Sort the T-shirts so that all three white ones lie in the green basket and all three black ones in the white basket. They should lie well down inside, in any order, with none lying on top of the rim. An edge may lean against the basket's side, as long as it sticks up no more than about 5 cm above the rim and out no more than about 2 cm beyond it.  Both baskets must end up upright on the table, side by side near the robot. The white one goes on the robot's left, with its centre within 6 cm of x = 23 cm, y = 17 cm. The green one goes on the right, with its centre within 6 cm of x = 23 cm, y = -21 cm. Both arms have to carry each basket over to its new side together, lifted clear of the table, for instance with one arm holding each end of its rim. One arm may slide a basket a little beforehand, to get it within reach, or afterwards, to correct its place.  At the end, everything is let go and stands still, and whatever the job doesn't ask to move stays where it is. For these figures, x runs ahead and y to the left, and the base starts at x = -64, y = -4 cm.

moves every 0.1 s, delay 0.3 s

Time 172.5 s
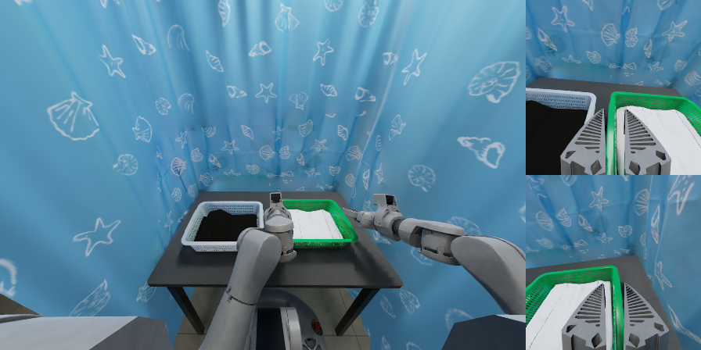C531 R598621379491553584599515501042e598594231 L515620379504554584599490502043e463601246 E500530

R500490501 L503492500
R500495501 L502497500
R500496501 L502499499
R500497500 L502499499
R500497500 L502499499
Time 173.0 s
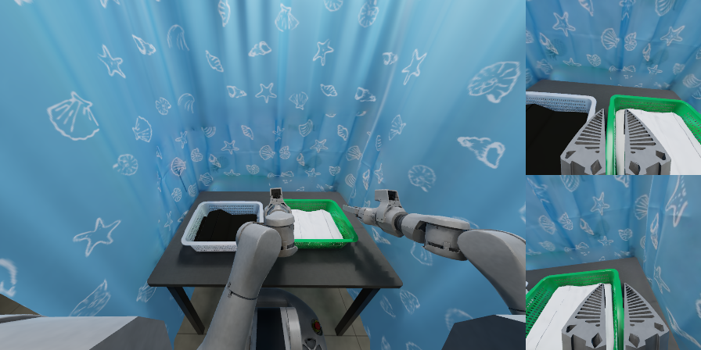C531 R598617379491553584599515501042e599594233 L515616379504554584599490502043e465601248 E500530

R501497500 L502499499
hold
hold
hold
hold
hold
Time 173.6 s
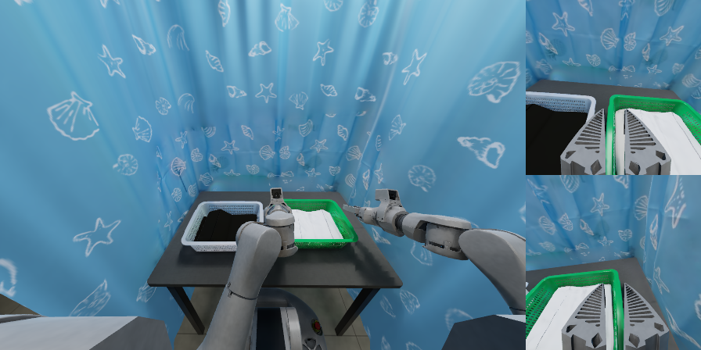C531 R598616379491553584599515501042e599594233 L515616379504554584599490501043e465601248 E500530

hold
hold
hold
hold
hold
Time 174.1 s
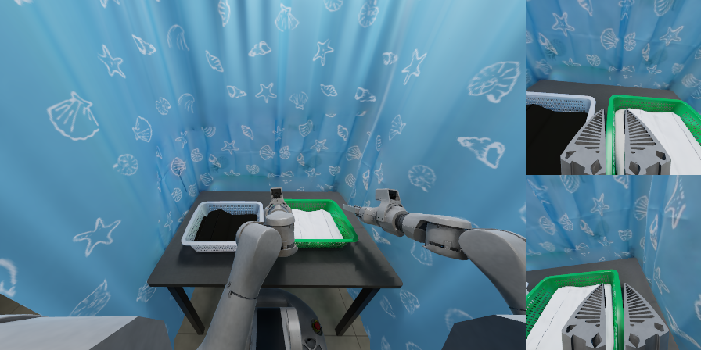C531 R598616379491553584599515501042e599594233 L515616379505554584599489501043e465601248 E500530

hold
hold
hold
hold
hold
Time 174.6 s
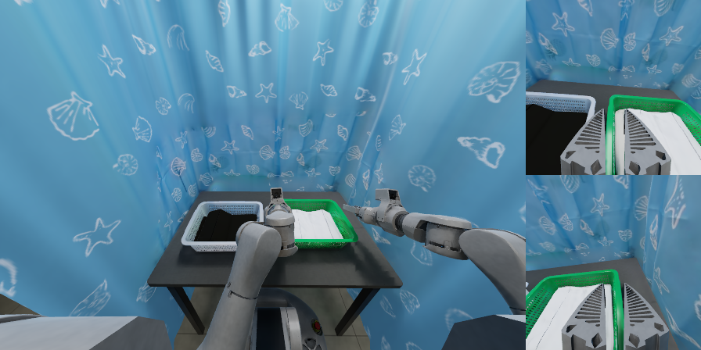C531 R598616379491553584599515501042e599594233 L515616379505554584599489501043e465601248 E500530

done
